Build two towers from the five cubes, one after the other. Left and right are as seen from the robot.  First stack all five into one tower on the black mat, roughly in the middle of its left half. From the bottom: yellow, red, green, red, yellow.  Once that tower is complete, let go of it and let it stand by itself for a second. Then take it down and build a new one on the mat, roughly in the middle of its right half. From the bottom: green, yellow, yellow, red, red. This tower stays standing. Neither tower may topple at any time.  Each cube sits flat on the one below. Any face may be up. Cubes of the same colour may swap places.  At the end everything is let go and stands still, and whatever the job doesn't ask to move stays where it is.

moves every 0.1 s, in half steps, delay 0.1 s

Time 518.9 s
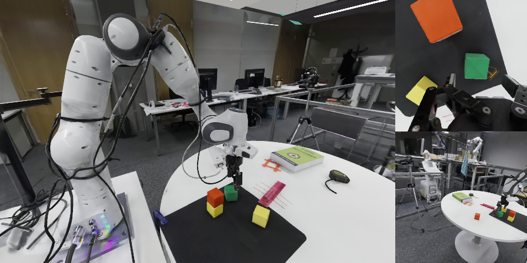C522 R537628397500600500488500599086e449485384

R492488501
R492490501
R490490498
R492492499
R494496497
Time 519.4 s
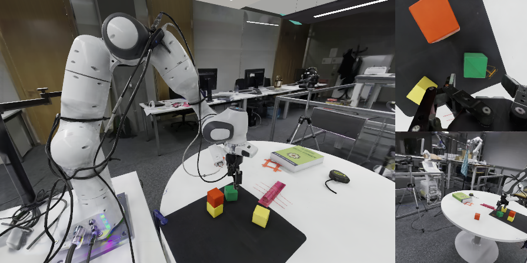C522 R536627397500600500490500599086e449485384

R494498497
R497502495
R497502495
R496502497
R496502497
hold
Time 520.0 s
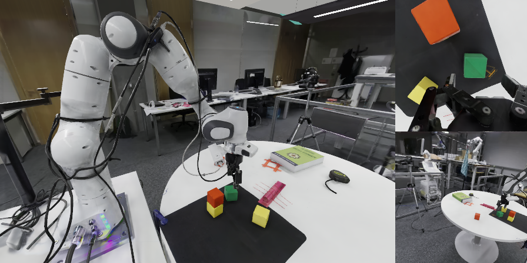C522 R536626397499600500490500599086e449485384

hold
hold
hold
hold
R504512503
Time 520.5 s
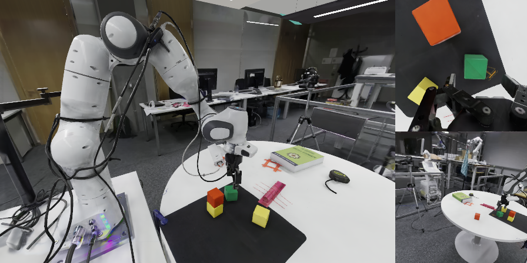C522 R536626397499600500489500599086e449485384

R503526505500504498500
R505552505
R509578508
R513592508
R514598511
R517580507
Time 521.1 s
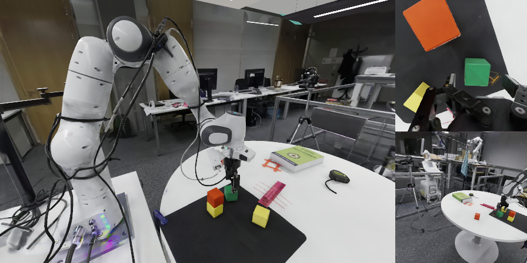C522 R534635397499600498490502599086e452487386

R521562508
R525540508505504497460
R527526511505504497460
R525518510505502497460
R525518510505502497460
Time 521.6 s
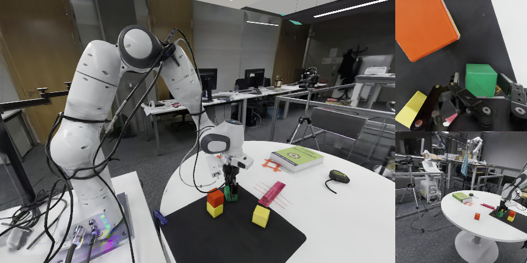C522 R534640396499600498490502599064e455491388

R523518510504502499460
R521518510504502499460
R515504507504502499460
R506488503504500499460
R500450500502496500460
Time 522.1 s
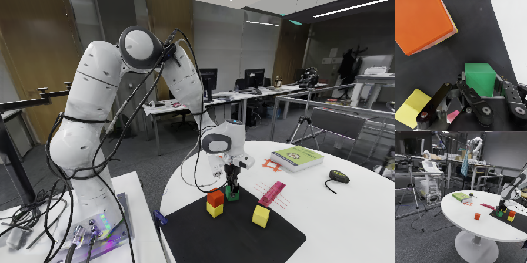C522 R536640397500600499492501600051e455490387

R496414499
R486364489502480500490
R469324478500464502490
R445320458499450504490
R419332443499444504490
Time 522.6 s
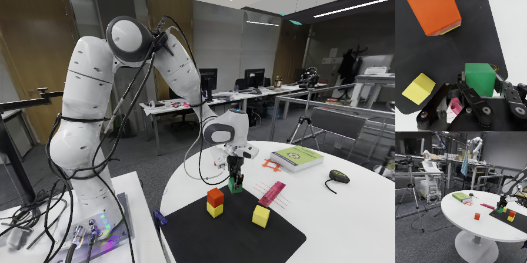C522 R539622397502600500480500598051e447484382

R393378426499444504490
R379420414497448504490
R374470411497456504490
R376504411497462504490
R398520431500474502490
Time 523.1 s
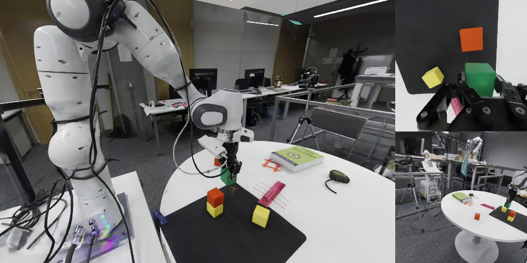C522 R524609384500600500453500588051e431474371

R426522450500482500490
R452512473498488498490
R470500487498492498490
R481492493499494496490
R485488493501494496490
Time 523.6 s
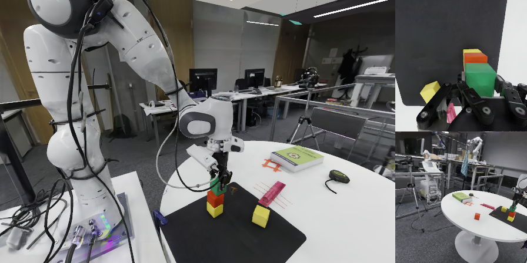C522 R517614378499600500448499586051e428473368

R485486493501494496490
R485488493
R485488493
R489490494
R492494497
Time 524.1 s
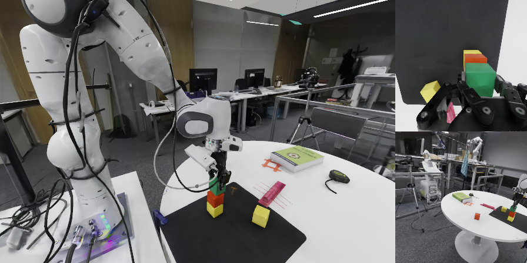C522 R515612377500600500446500584051e426472367

hold
hold
R504504503
R504504503
R504504501
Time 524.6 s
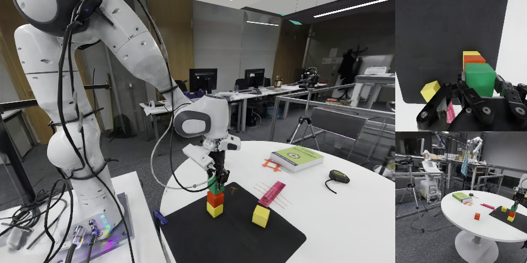C522 R514611378501600501446500584051e424472366

R504504501
R504504499
R504504499
R504504499
R504504499
R504514499
R502522498
R502528498
R500530500
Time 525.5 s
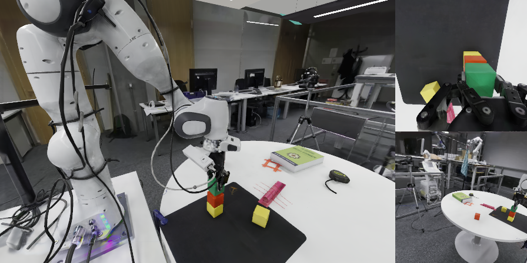C522 R514614377501600500446501584051e425472366

R500522502
R499512504
R497508504
R497510504
R497508504
R497508504
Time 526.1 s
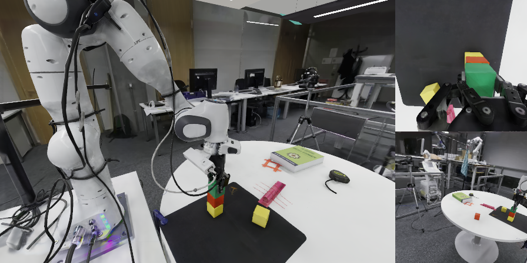C522 R515615377501600499446501584051e427473368

R497508504502500502536
R497508504500500502536
R497508504500498502536
R499504504500498502529
R501482504500500500520
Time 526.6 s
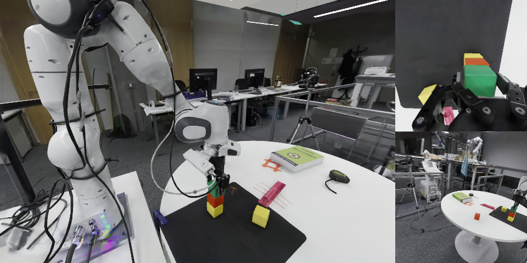C522 R514617377499600499446500584075e428473368

R502460502500500498511
R504428511
R501402516
R501396543500498502500
R503400565498498502500
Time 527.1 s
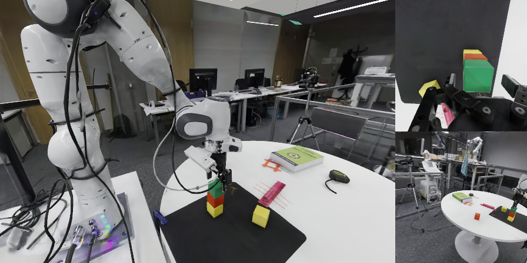C522 R516610380501600501445500583086e426472368

R509430607498492502500
R516460639496486501500
R522496660493480503500
R529522672493476505500
R536546673493472505500
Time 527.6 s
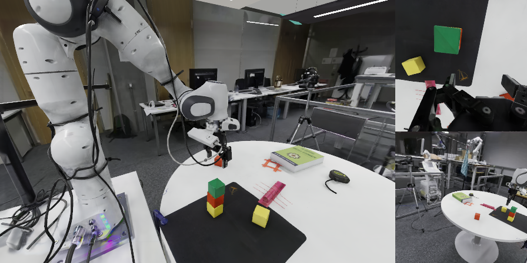C522 R519603406503600502434500575086e426473372

R543560672495470505500
R549570669495468505500
R555572670495468503500
R557574671498470502500
R559576673498472502500
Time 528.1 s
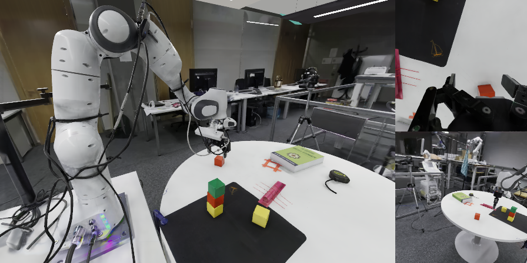C522 R524615439500600500420500560086e440482389

R555568658498478502500
R552560641498484502500
R545542603498492502500
R536524571
R526506537
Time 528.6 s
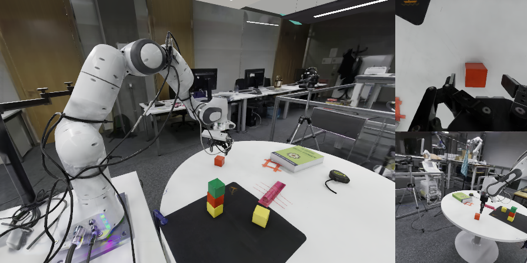C522 R530628464501600502414500550086e451495403

R518492515
R510484502495504503500
R505480497495504503500
R503480494495504503500
R503484494
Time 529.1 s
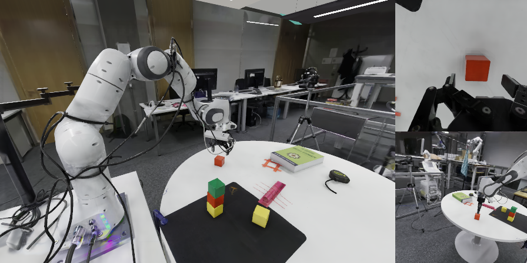C522 R532629467500600501414500550086e453499405

R501488492
R501494492
R499496492
R499498494
R497498495
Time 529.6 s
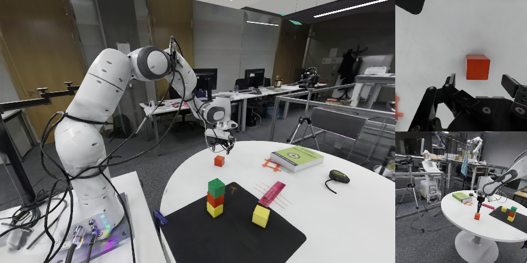C522 R533628466499600500414500552086e453499405

R496498497
R496498499
R496498499
R496498497
R496498497
R496498497
R496498497
R496500497
R496500497
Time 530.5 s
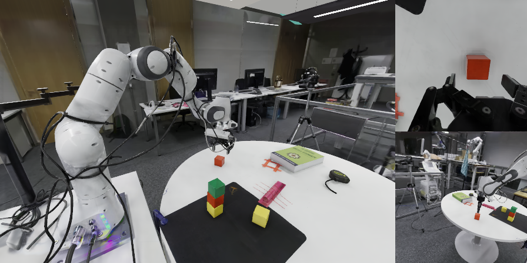C522 R532627466500600500414500551086e453499405

hold
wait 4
R501506504
R499512508
R498526514
R499540518500498498500
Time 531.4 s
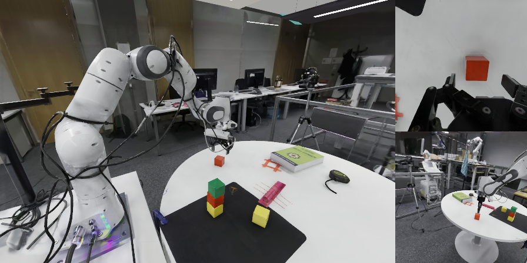C522 R531628466499600499414499551086e453499405

R503560517
R507578517
R512588514
R516588513
R518572515
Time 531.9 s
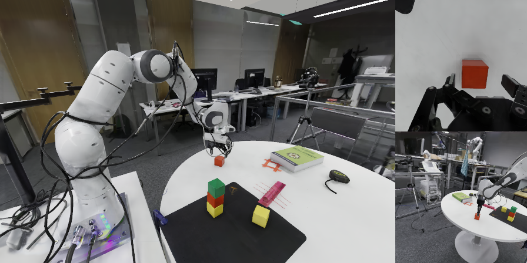C522 R529637466498600499414499550086e455502406

R520554516
R521534518503500496460
R523520520503500496460
R523516520503500496460
R523516518503500496460
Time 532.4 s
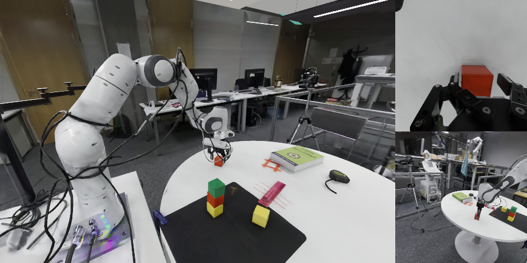C522 R529642466498600499414499550064e457505408

R522516516503500496460
R522518516503500496460
R516502511503500496460
R509486506500500498460
R501452492500500498460
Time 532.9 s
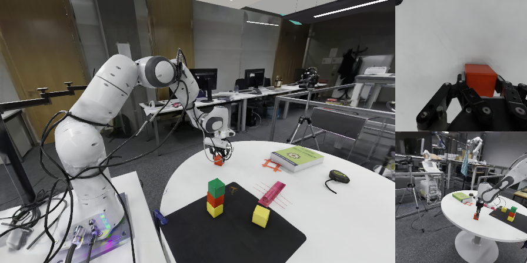C522 R531641468499600500414500550051e457505408

R498418479
R488382439500506500490
R475354398498510502490
R459346353497516504490
R445346326497522504490
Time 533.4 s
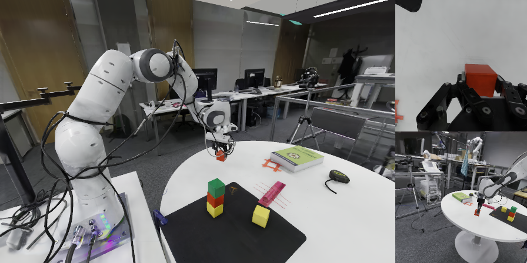C522 R534627462502600501416501554051e452497401

R432360309497526504490
R423374304497530504490
R419390303499534504490
R417400303499536504490
R417414301499536504490
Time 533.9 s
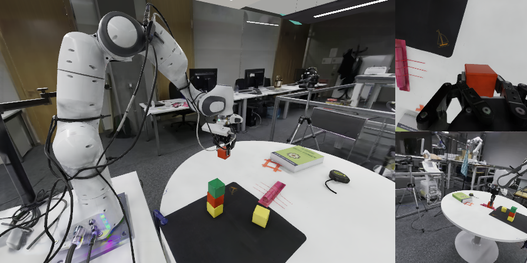C522 R530606429502600500428501569051e438480384

R419422301501536504490
R419440303502532502490
R421454305502528502490
R425480328502520502490
R429498351504514503490
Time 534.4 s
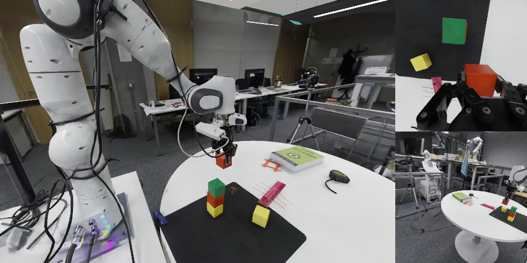C522 R523598392501600498444502583051e424472369

R439510396504506503490
R453514431
R467508468
R476500488504494499490
R482494497505494497490
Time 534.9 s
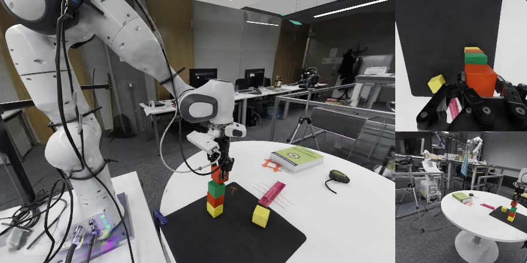C522 R517601378499600498448501585051e419471364

R484492497505494497490
R484492497505496497490
R484492497505496497490
R484492497
R488492500
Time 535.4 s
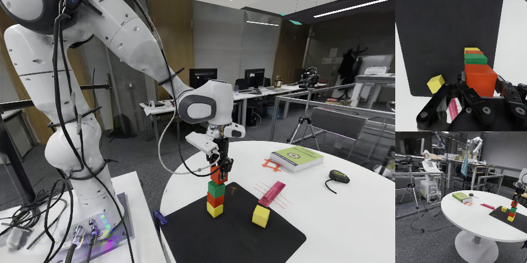C522 R516600377500600499446501584051e418471363

R491494503
R497496504
R501500504
R503502505
R504504503
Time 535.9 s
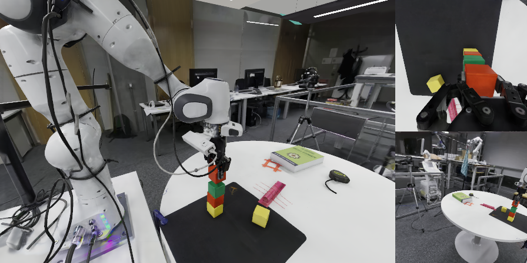C522 R515599377501600500445500584051e415470362

R504504503
R504504501
R504504501
R504504501
R504504501
R504504501
R504502501
R504502501
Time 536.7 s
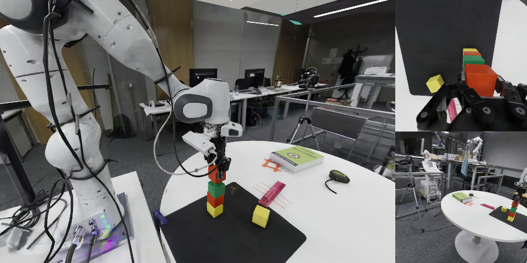C522 R515600378501600500445500584051e415470362

R504500501
R504498501
R504498501
R504498501
hold
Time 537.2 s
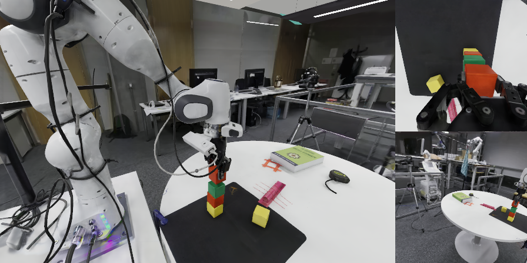C522 R515600378501600500445501584051e416470362

hold
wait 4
R496510497
R495522495
R493530495
R495534495
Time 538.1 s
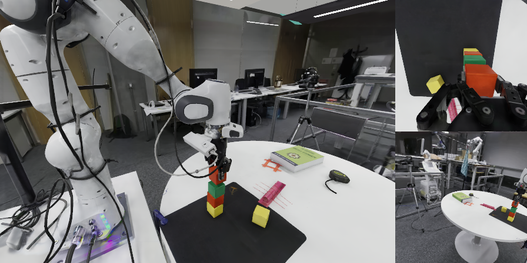C522 R515601377500600500446500584051e417471363

R494528497
R494518499
R494510499
R494508499
R494508499
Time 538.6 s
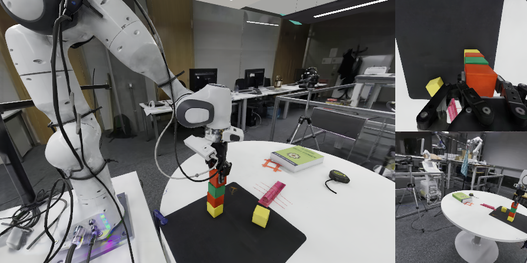C522 R516604377500600499447500585051e419471364

R494508499
R492508499500498500535
R492508499500498500535
R492508499500498500535
R494504499500498500528
R496484499500500500519
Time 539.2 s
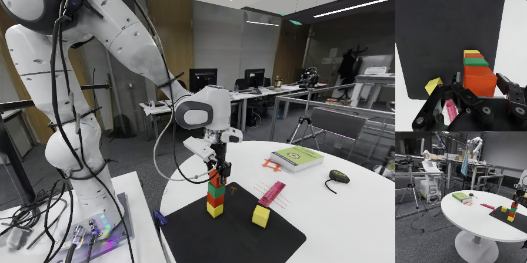C522 R515605377500600500446500584076e419471364

R498466500500500500510
R502440498
R502416498
R528400489
R554392479500498502500
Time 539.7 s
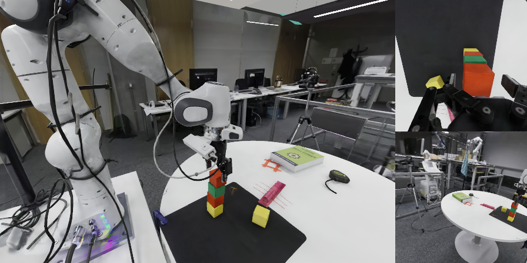C522 R516599378501600501446500584086e418471363

R598406464498490502500
R632426454497482504500
R649470451495476505500
R659514453494472509500
R649570459494468511500
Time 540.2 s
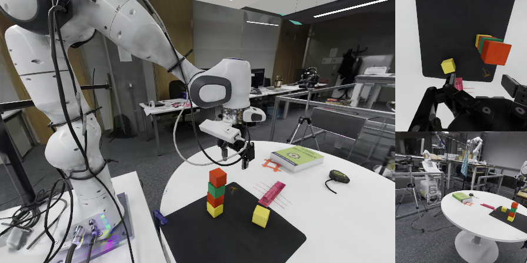C522 R536586371505600502437501578086e425473364

R640610466494466511500
R619648472494466509500
R605670478495466507500
R581668488497472506500
R563656497499478504500
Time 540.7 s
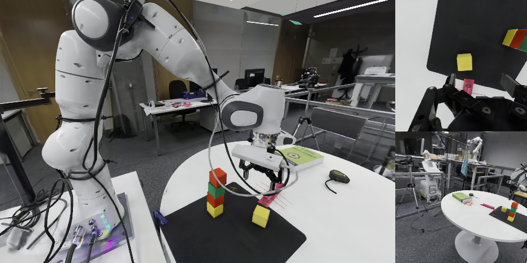C522 R554610364501600499423501563086e450483372

R548614502502486502500
R537578507502492500500
R529536509
R522508512
R518496513
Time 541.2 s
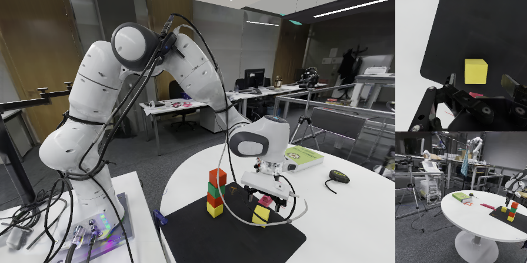C522 R558628363500600498419501559086e462493375

R514492513
R512494514
R510496514
R506496511
R503498507
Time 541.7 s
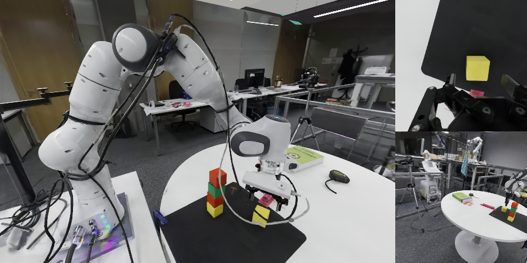C522 R560627364501600499419502558086e463494374

hold
hold
R496502501
hold
hold
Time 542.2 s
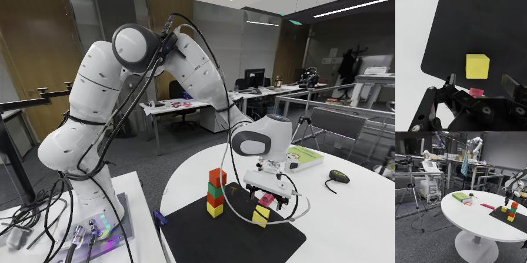C522 R560626365500600500419500558086e463494374

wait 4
R500512502
R499524504
R499552504
R501572504
R506580501
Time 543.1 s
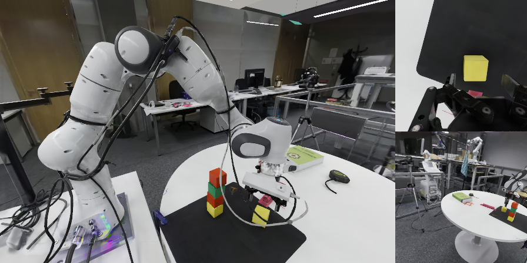C522 R558631366498600500419498558086e465496374

R511582498
R513562496
R515542497
R515520497499500494460
R514504498499500494460
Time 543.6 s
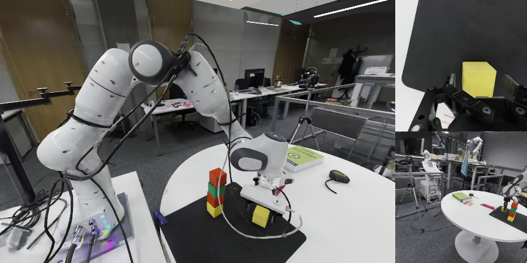C522 R558643366497600500419498559083e470502375

R513498498501500494460
R511498498501500494460
R509498497501500496460
R507500497499500496460
R502484498499500496460
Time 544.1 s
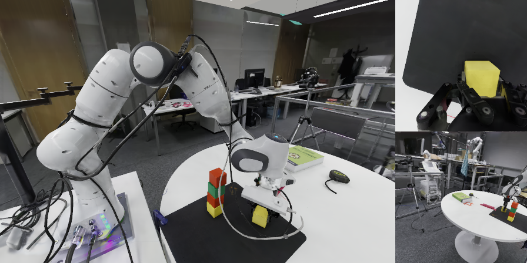C522 R559643366498600500419498559051e470502375

R496470499499500496460
R492434501498500498460
R490400500
R479352502500506500490
R464318500497510504490
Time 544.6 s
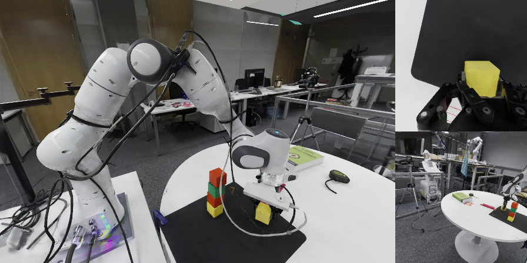C522 R563635366502600501419500559050e466498374

R441300502497520506490
R422294506495526505490
R394306514495532505490
R375318519495536505490
R350346524497538506490
